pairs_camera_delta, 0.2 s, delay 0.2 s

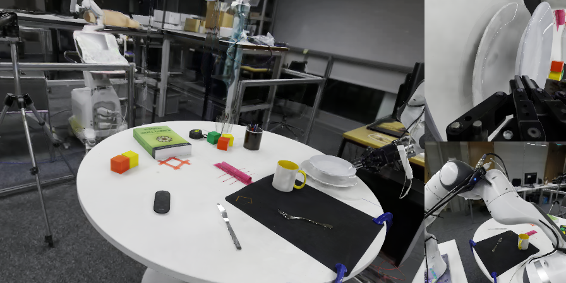R 611 104 1203, -88 39 26, -46 -84 -28, 4. Camera 547, 13 -92 -38

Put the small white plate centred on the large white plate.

position x=-8 y=+28 z=+36 rotation rx=-0.3 ry=+0.0 rz=+0.9 grip=-4
